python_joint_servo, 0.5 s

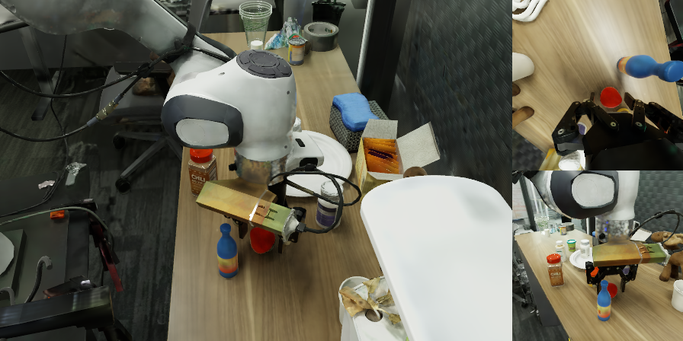R joints -19 16 1 -120 -1 136 -70, 550 -180 21, 0 1 -100, -78 62 1, 66. Camera 428 -697 635, 16 74 -65, 98 -22 -1
arm.servo_j([-0.335, 0.275, 0.017, -2.098, -0.011, 2.371, -1.219])
arm.gripper.move(0.066)

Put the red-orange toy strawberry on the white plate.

arm.servo_j([-0.334, 0.277, 0.016, -2.103, -0.014, 2.378, -1.217])
